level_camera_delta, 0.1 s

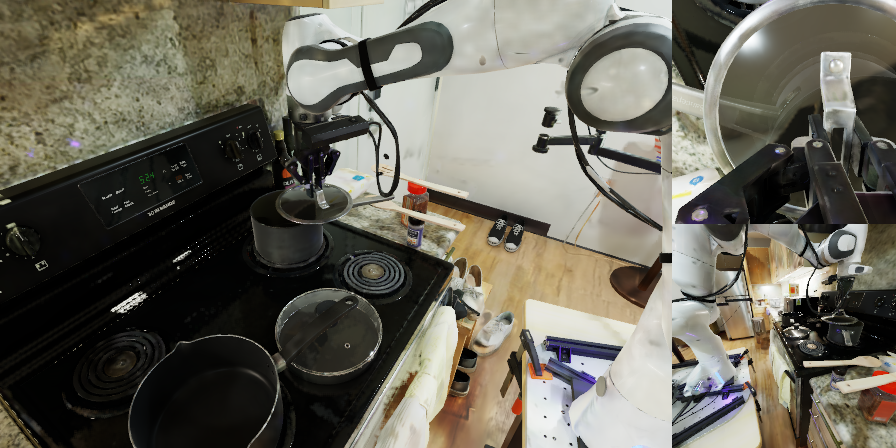R -49 414 732, 2 100 0, -82 1 -57, 19. Camera 652, 0 57 82, 100 0 0

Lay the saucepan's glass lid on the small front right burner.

R557492466499500502482
